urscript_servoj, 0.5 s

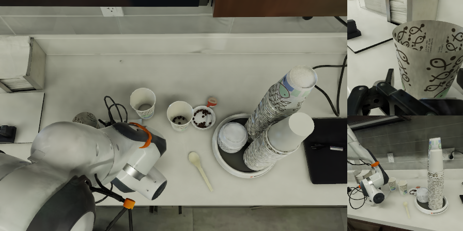R joints 9 37 -9 -134 105 103 11, 473 216 54, 25 93 -28, 97 -26 0, 84. Camera 331 -176 953, 32 16 -93, 42 -91 -1
servoj([0.1526, 0.6518, -0.1620, -2.3332, 1.8289, 1.8046, 0.1871])
rq_move(0)

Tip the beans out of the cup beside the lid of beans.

servoj([0.0997, 0.6340, -0.2505, -2.3703, 1.7320, 1.7304, 0.1798])
